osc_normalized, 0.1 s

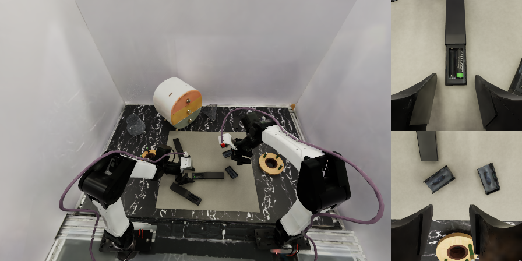R 317 -168 108, 4 48 -88, 100 -1 4, 55. L 271 44 26, 0 -92 -40, -100 0 -1, 56. Camera -81 8 817, 62 2 -78, -1 -100 -3

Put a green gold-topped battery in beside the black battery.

[0.018, -0.069, 0.010, -0.081, -0.001, 0.004, -0.21, 0.003, 0.000, 0.003, 0.000, 0.000, 0.000, -0.27]
